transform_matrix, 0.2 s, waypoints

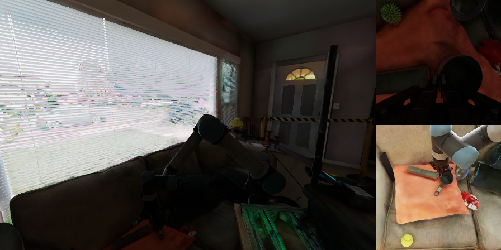R 428 509 200, 0 -3 -100, -47 -88 2, 5. Camera -258 950 905, 65 -74 -17, -75 -66 -1
matrix: 0.881 -0.473 -0.002 0.428 -0.472 -0.881 -0.025 0.509 0.010 0.023 -1.000 0.200; gripper: 0.005

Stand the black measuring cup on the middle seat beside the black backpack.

matrix: 0.882 -0.472 -0.003 0.428 -0.472 -0.882 -0.014 0.509 0.004 0.014 -1.000 0.230; gripper: 0.000
